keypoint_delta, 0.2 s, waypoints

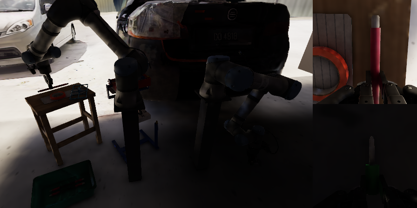R 704 1038 955, 9 100 0, 0 0 -100, 20. L -777 547 1217, 0 100 0, -70 0 71, 13. Camera 1096, 0 49 87, 100 0 0

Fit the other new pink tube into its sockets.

R500500500500500480500500520 L526473495508501486490501505
